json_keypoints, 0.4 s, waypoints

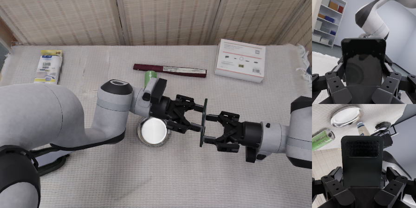R 435 -150 195, 21 96 -17, -88 26 39, 85. L 457 -130 221, -30 -96 1, -88 28 38, 72. Camera 226 -1 861, 40 1 -92, 0 -100 -1
{"right": {"points": [409.1, -265.6, 215.2, 481.1, -164.0, 174.7, 388.5, -136.3, 215.4]}, "left": {"points": [492.2, -15.6, 219.8, 415.9, -117.4, 238.7, 497.4, -143.0, 203.4]}}

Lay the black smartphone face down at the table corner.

{"right": {"points": [412.1, -260.4, 208.1, 484.3, -159.9, 165.3, 392.5, -131.0, 206.2]}, "left": {"points": [492.9, -15.8, 220.5, 433.4, -122.8, 231.4, 479.7, -137.6, 211.3]}}
